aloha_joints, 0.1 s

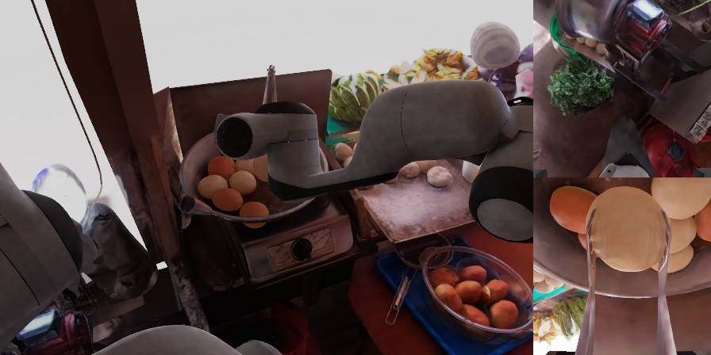R joints 57 25 -15 -95 -59 125 -31, 597 106 338, 74 -36 -57, 45 89 1, 49. L joints 32 -59 15 -153 13 95 35, 154 512 408, 0 -1 -100, 75 -66 0, 78. Camera -242 279 983, 72 -15 -67, -20 -98 0
[0.556, -1.031, 0.263, -2.676, 0.224, 1.653, 0.605, 1.00, 0.987, 0.441, -0.267, -1.659, -1.024, 2.187, -0.535, 0.62]

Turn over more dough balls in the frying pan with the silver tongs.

[0.556, -1.031, 0.263, -2.676, 0.224, 1.653, 0.605, 1.00, 1.020, 0.280, -0.300, -1.905, -1.283, 2.360, -0.450, 0.61]
